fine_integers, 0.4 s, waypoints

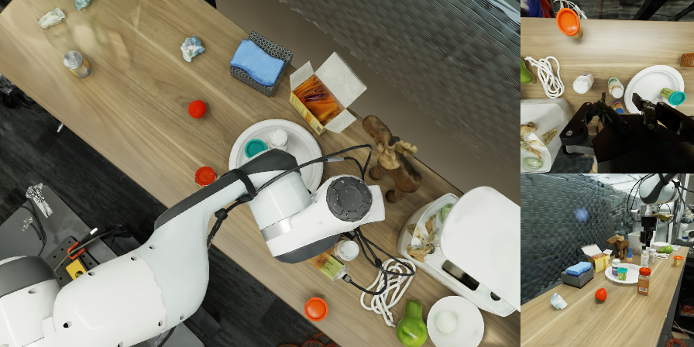R 605 -215 121, -1 0 -100, -14 99 0, 59. Camera 451 -186 1212, 11 11 -99, 72 -69 0
60538,-21490,12104,2176,-31275,-7,5895

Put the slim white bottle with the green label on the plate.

60671,-21424,9644,2160,-31259,10,5854
